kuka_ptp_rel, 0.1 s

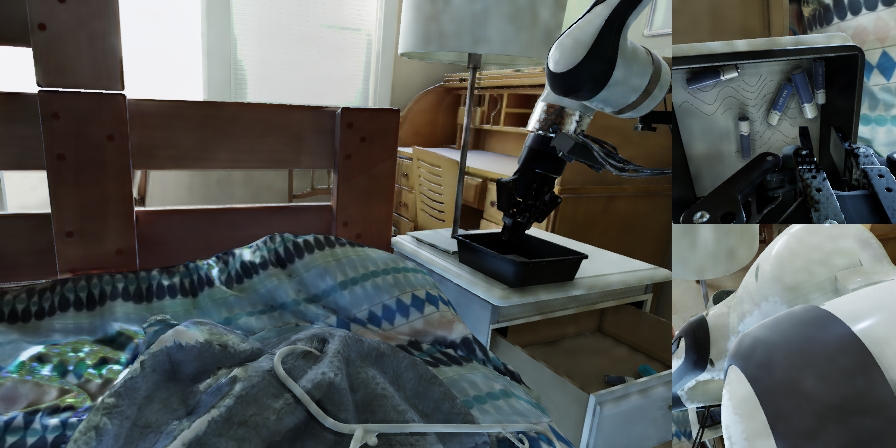R joints -37 27 22 -130 11 162 0, 551 -110 155, 17 19 -97, 44 86 25, 21. Camera 280 671 359, 63 -73 -25, -75 -66 4

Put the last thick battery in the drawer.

PTP_REL {A1 -0.05, A2 0.06, A3 0.05, A4 0.03, A5 -0.11, A6 0.00, A7 0.08}
GRIP(20.4)
